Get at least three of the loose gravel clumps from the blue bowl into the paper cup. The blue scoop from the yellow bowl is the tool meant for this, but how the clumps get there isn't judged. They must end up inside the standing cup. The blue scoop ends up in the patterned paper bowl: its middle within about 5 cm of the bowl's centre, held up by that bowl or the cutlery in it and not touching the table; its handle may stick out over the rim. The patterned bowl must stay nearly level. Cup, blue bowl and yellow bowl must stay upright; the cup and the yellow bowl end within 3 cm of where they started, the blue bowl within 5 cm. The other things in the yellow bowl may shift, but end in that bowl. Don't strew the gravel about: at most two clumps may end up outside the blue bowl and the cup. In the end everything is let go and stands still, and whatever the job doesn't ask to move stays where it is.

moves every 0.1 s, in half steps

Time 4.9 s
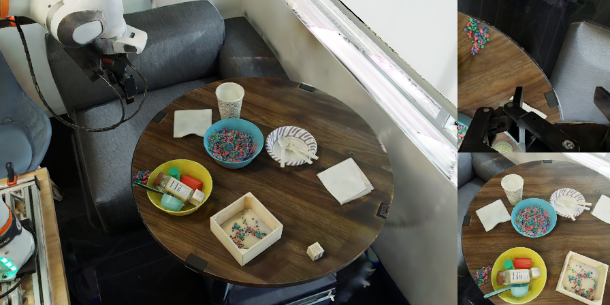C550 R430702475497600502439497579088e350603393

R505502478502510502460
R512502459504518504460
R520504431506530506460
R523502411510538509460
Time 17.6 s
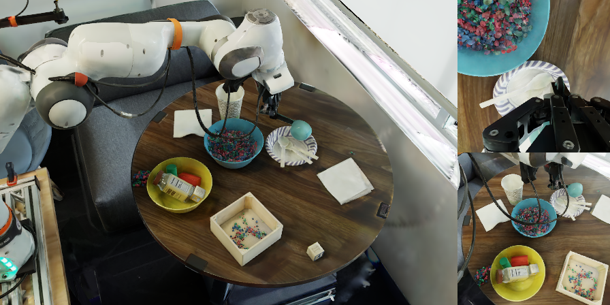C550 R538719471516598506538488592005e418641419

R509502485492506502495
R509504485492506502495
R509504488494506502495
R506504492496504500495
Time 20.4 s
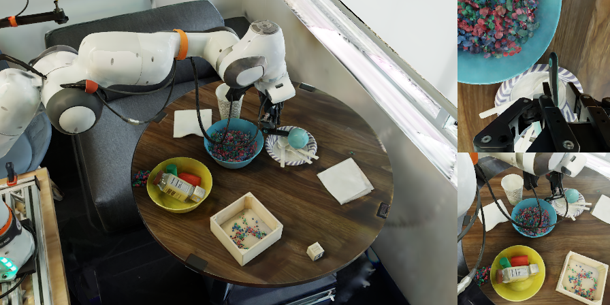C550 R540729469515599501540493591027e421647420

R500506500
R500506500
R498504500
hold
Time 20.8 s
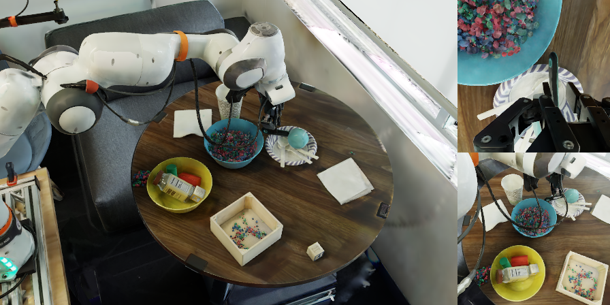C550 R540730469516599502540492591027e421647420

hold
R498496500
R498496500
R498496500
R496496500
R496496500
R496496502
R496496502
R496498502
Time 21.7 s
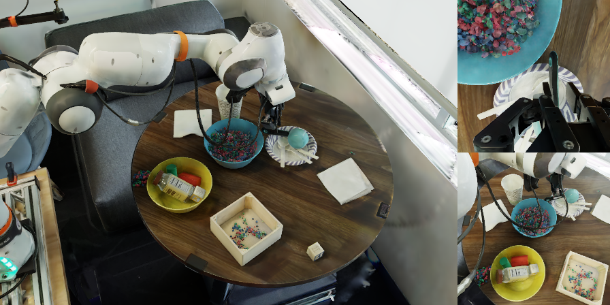C550 R540730469516599502540492591027e421646420

R496500502
R496500500
hold
hold
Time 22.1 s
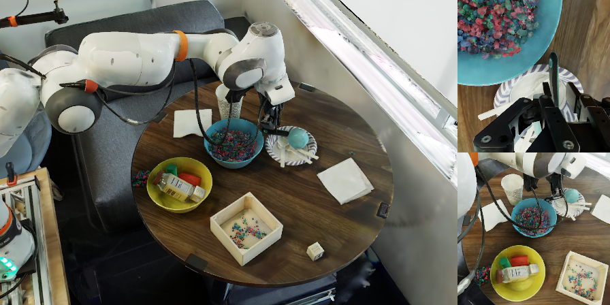C550 R540729469516599502540492591027e420646420

hold
R496472500500500500508
R494444500502500502508
R466434496505502516506
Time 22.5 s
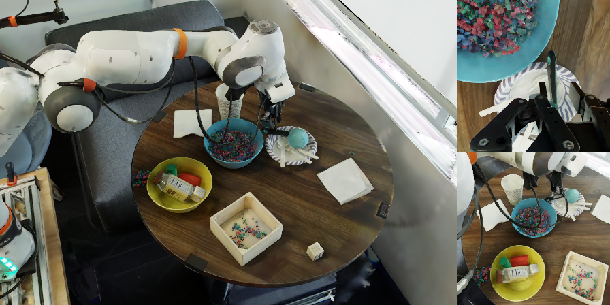C550 R539726469515599503541491591035e420645420

R438434492510502533500
R446452495510502529500
R440476492512500533534
R432498492514500539534
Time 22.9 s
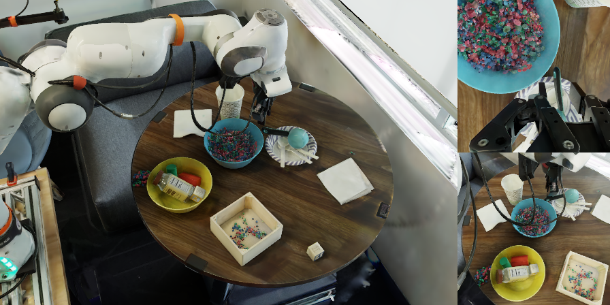C550 R529719468500600508545493589041e418641417

R418512491517500547532
R414514491519500549523
R415510489519500549513
R420510489519500547500
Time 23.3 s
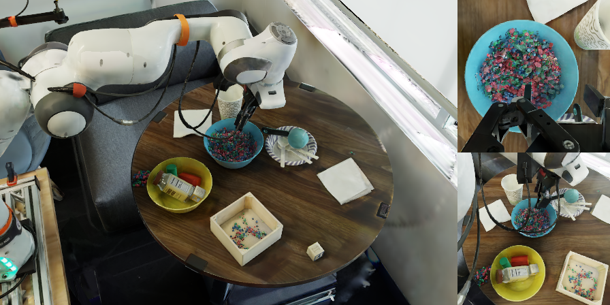C550 R514720467475595517548497588068e420641413

R444510493514498535500
R454514495512498531500
R460516498510498527500
R462516500511500525500
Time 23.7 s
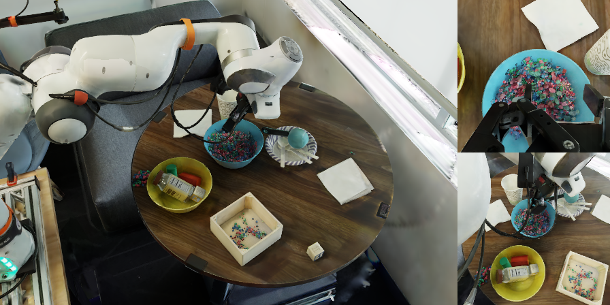C550 R505721466460589522549500587068e421641410

R468514496511500523500
R478512495509500517500
R484512493507500514500
R486512495505498512500
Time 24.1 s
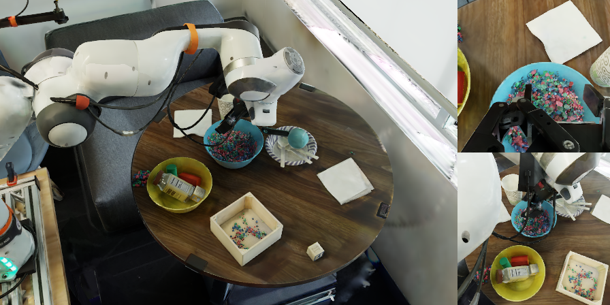C550 R501721465454585526550501587068e422642409

R486512495505498512500
R486512497505498512500
R486512495505500512500
R488512493505500512500
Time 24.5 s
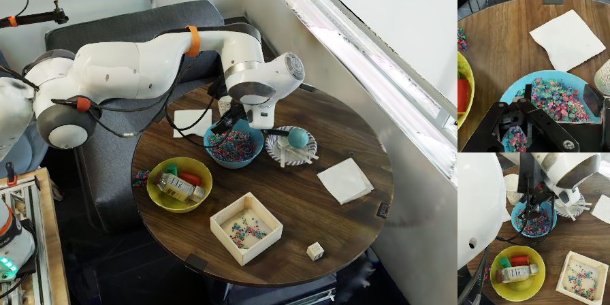C550 R497721465449581527550502587068e422642408

R496510494504500508500
R502510494504500506500
R504510496
R506508498
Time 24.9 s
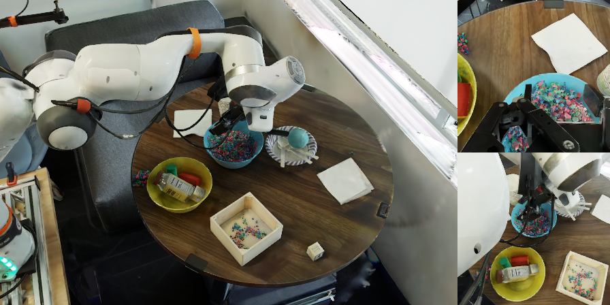C550 R496722465447580528550503587068e422642408

R506510496
R508508498
R508506498
R510502501
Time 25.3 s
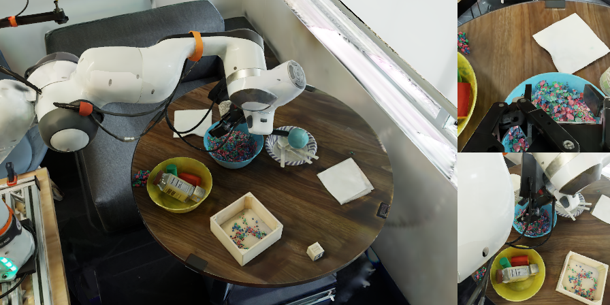C550 R496723464446579529550503587068e423643407

R508498502
R506496502
R504496502
hold
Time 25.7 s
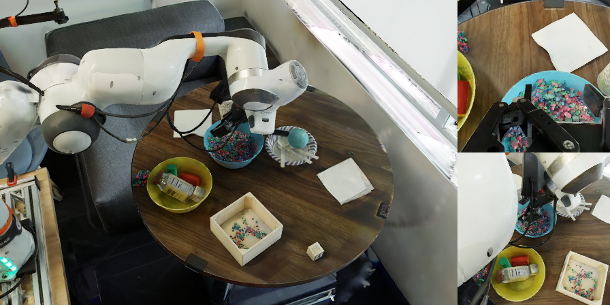C550 R497723465446579529550502587068e424645407

hold
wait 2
R496514502
R494524504
R490540505
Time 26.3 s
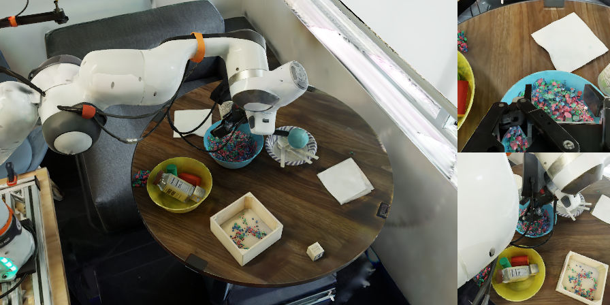C550 R497724465445579529550502587068e424645407

R486554507
R485558509
R483556509
R488550505
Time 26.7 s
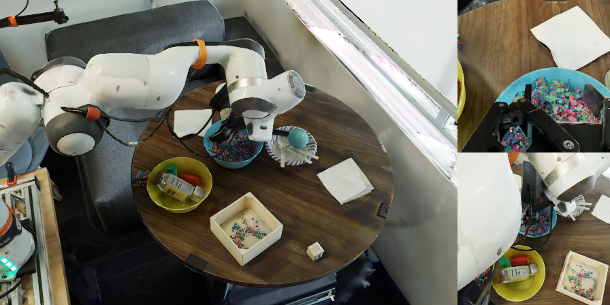C550 R496730466445578529550503587068e425647408

R490546503
R496542498
R502540496
R506536492
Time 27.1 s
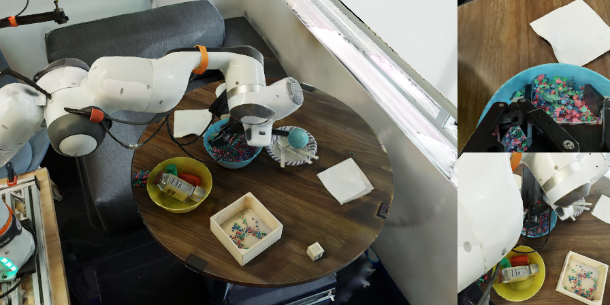C550 R495736466445578529550503587068e425648408

R509534490
R511530489
R513528491
R519526489496498492500
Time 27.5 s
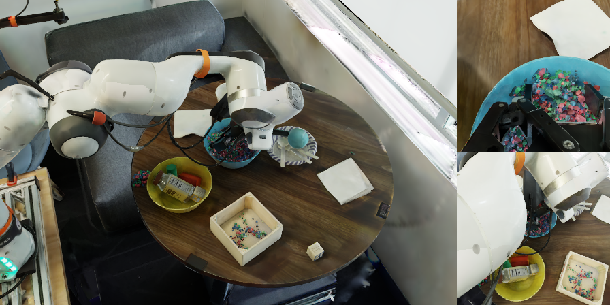C550 R496738466445578529550503587068e426649408

R523528485495498490500
R527528482489498479500
R533528478482498471500
R531526476476496461500
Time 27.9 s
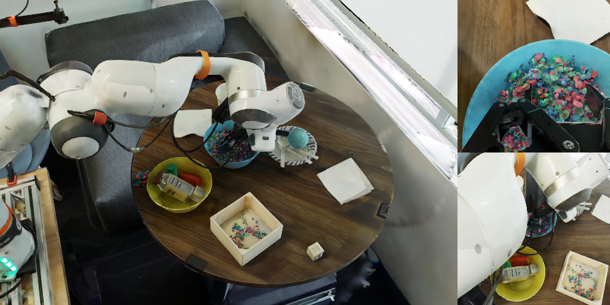C550 R501741464451582528551501586068e426649409

R521520475471496456500
R516518473467496452500
R508518468467496450500
R502518468469498454500
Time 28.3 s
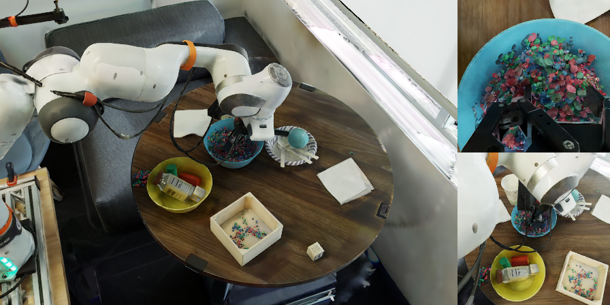C550 R506742464469594516549501587068e421642412

R498518468471500456500
R492512471478502467486
R490506473485502479486
R486502473491502487473
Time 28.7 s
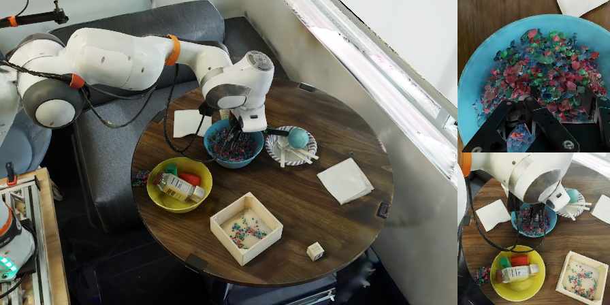C550 R508742463482598509549501587055e415635414

R485504475492502492483
R485504475492500494470
R485506479494500494478
R487508483494500496464
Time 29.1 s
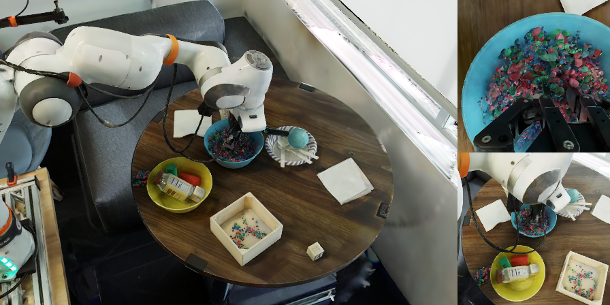C550 R508741462483598508549501587026e414634414

R485508485494500496474
R485508485494500496475
R485508485494500496475
R485508485494500496490
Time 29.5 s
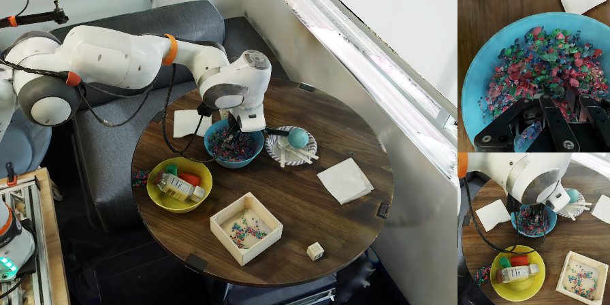C550 R508741462485599508549501587026e414633414

R485508485
R485508485
R485508487
R489508489
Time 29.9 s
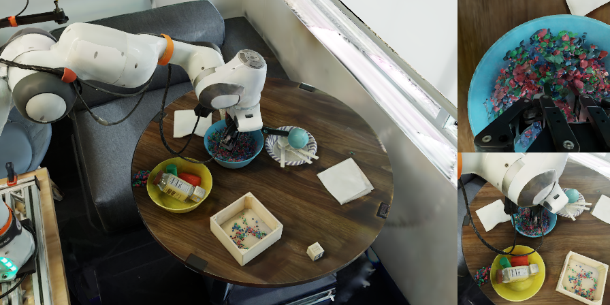C550 R507741460487599506549501587026e412631414

R492508494
R494508496
R496506498
R496504498
R496502500
R496500500
R496498500
R498494500
R498484500
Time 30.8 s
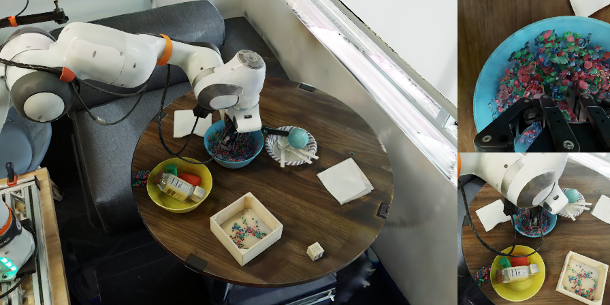C550 R506741459486599506549502587025e412631414

R498474502
R498454502
R502434504
R504436506
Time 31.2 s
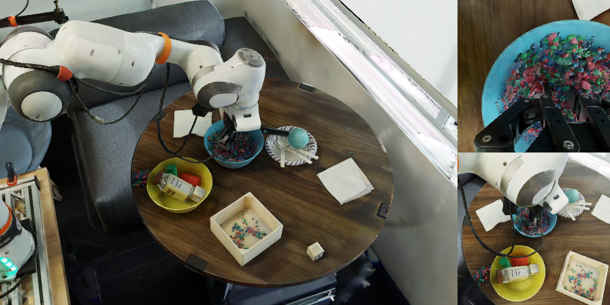C550 R505739458485599505549503587025e411630413

R508446508
R509460511
R509472511
R509478511
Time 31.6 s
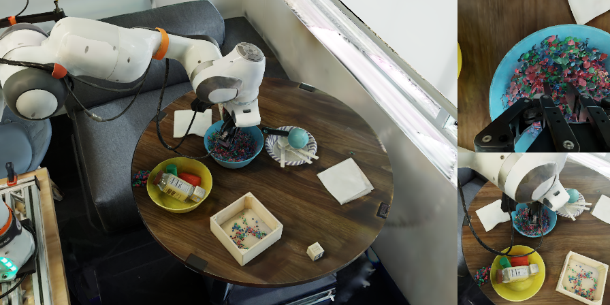C550 R505736458485599505549503587025e410628413

R509478511
R511478511
R511482511
R510488509
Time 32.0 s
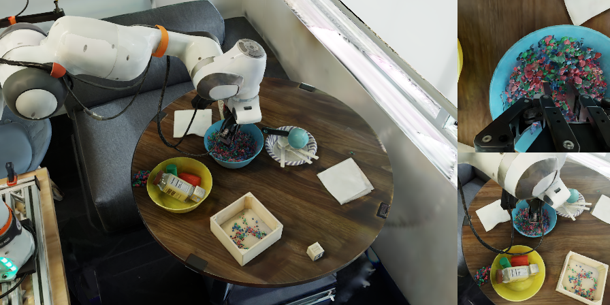C550 R506733459485599505549503587025e409628413

R506496506
R504502504
R502506504
R502508504
R502508504
R502508504
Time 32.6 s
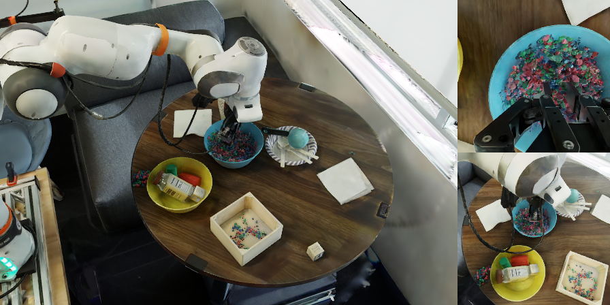C550 R506733459485599505549503587025e410628413

R502506504
R504502504
R504500502
hold
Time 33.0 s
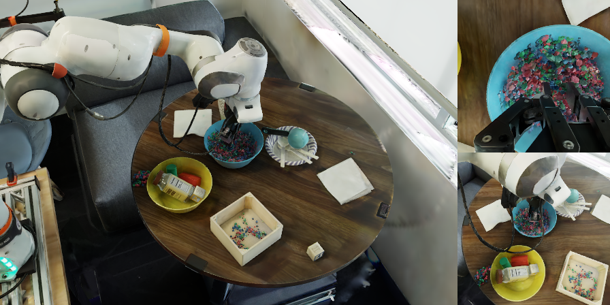C550 R506733460485599505549503587025e410629413

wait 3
R500478500
R500454500
R498418500
R494388500
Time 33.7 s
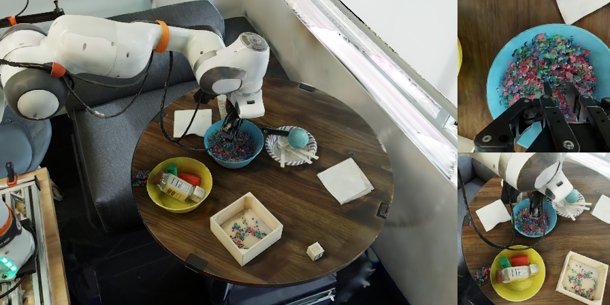C550 R507728460486599505549502587025e410628413

R491370514
R488366527
R487396553
R488430573500500498490
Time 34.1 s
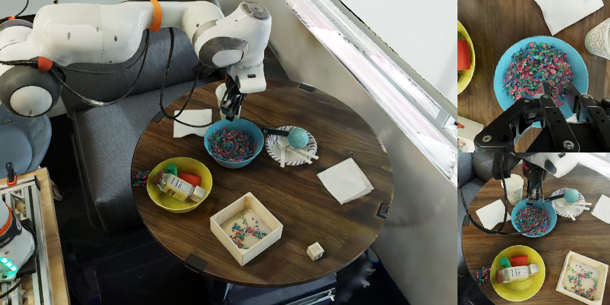C550 R507710465486599507549501587025e407626413

R490464574
R493490580
R497508582496500498490
R504516574
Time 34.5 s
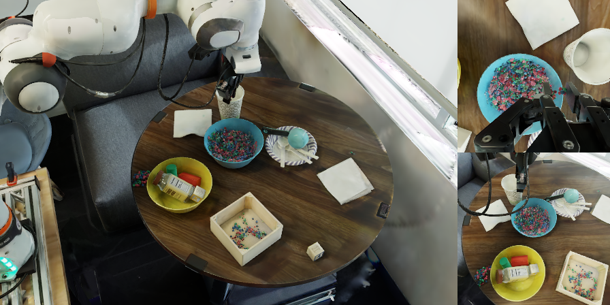C550 R505707478487599507549500587025e408628417

R506518574
R506514566
R509510559496500498490
R509508549
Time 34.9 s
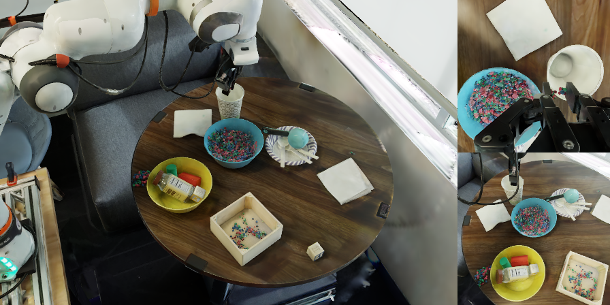C550 R505709489487599508550500587025e410633422

R508504533
R508504527494500496490
R507502522494500496490
R505502518494500496490
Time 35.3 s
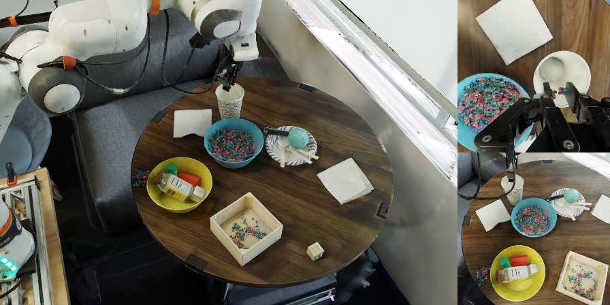C550 R505710494488599509550499587025e411636424

R503502516494500496490
R503504516494498498490
R503504514494498498490
R505504514494498498490
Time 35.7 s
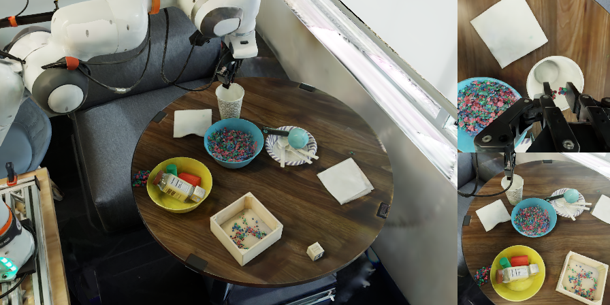C550 R505710496488599509550499587025e412638425

R505504510494500496490
R506502504494500496490
R504500500494500496490
R504500498494498496490
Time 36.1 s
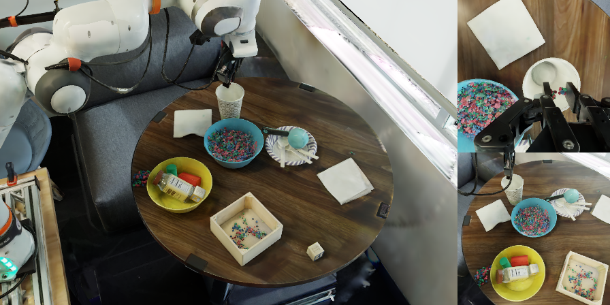C550 R505710498488599509550499586025e412639426

R504500496494498496490
R504500496494498498490
hold
hold
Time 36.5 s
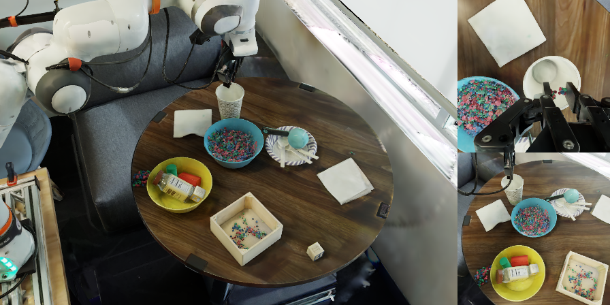C550 R505710498489599507550500587025e413640427

hold
hold
hold
hold
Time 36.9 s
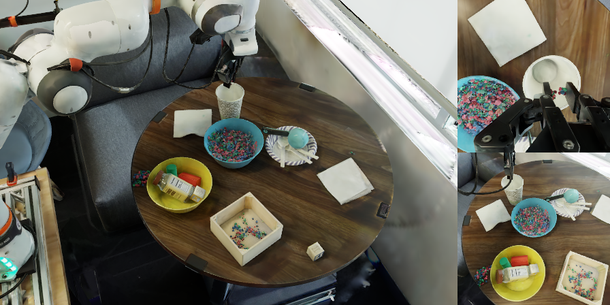C550 R506710498489599506549500587025e413640427

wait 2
R500514498
R500526496
R500540496
R502544496
